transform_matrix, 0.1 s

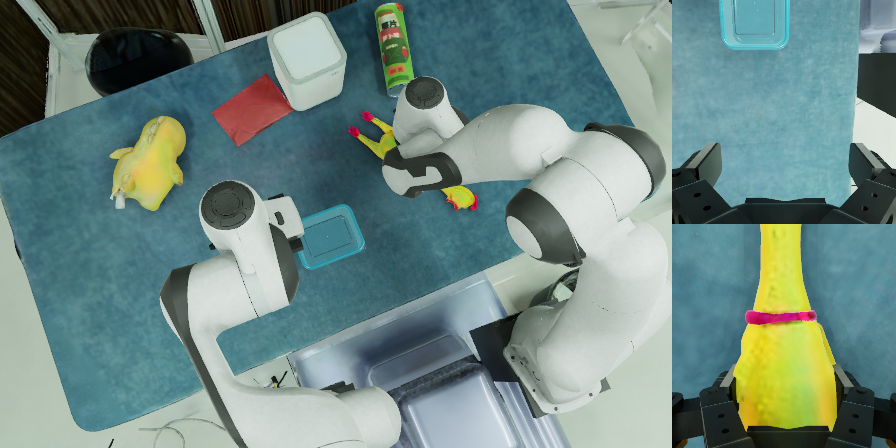R 485 -129 32, -1 -1 -100, -48 88 0, 54. L 321 253 313, -2 1 -100, -100 -1 2, 85. Camera 82 196 1449, 21 -8 -97, -35 -94 0
right matrix: -0.877 -0.480 -0.007 0.485 -0.480 0.877 -0.007 -0.129 0.010 -0.003 -1.000 0.032; gripper: 0.054
left matrix: 0.009 -1.000 -0.025 0.321 -1.000 -0.009 0.015 0.253 -0.015 0.025 -1.000 0.313; gripper: 0.085

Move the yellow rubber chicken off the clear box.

right matrix: -0.874 -0.486 -0.005 0.488 -0.486 0.874 0.000 -0.128 0.004 0.002 -1.000 0.032; gripper: 0.085
